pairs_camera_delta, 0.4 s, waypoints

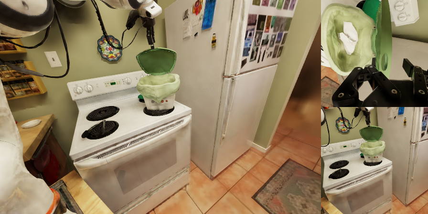R -48 -397 724, 13 47 87, 3 -88 48, 62. Camera 392, -9 -90 -42

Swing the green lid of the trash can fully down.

position x=+4 y=+42 z=+25 rotation rx=+1.4 ry=-0.1 rz=-0.3 grip=+1
